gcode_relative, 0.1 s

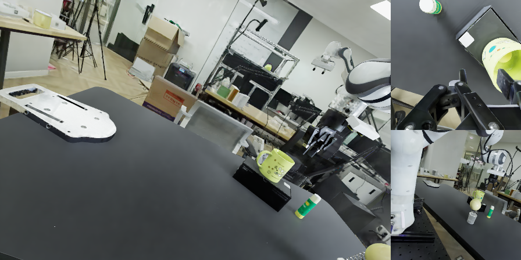R 733 104 221, 0 -3 -100, -52 86 -3, 41. Camera 12 474 343, 93 3 -36, 21 -85 48

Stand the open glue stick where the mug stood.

G91 G1 X-2.7 Y-14.1 Z-5.0 A0.0 B0.0 C-1.1 S48.2
